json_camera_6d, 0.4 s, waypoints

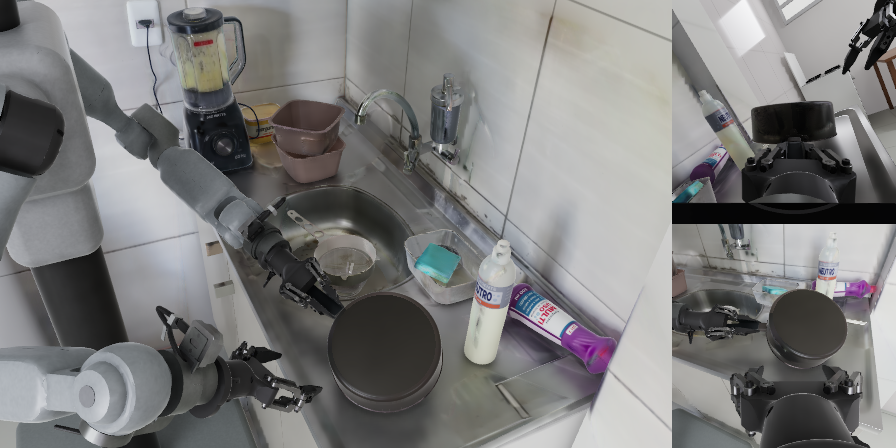R -56 221 893, 56 14 81, 71 42 -56, 89. L 1 155 1068, 67 52 -53, -69 69 -19, 24. Camera 838, 0 -80 -59
{"right": {"position": [-0.056, 0.221, 0.893], "rotation": [0.419, -0.898, -0.136, 0.713, 0.417, -0.563], "gripper": 0.089}, "left": {"position": [0.001, 0.155, 1.068], "rotation": [-0.265, -0.497, -0.826, -0.694, 0.693, -0.195], "gripper": 0.024}}

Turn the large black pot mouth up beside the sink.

{"right": {"position": [-0.056, 0.221, 0.893], "rotation": [0.419, -0.898, -0.136, 0.713, 0.417, -0.563], "gripper": 0.089}, "left": {"position": [-0.001, 0.148, 1.060], "rotation": [-0.509, -0.316, -0.801, -0.582, 0.812, 0.049], "gripper": 0.000}}
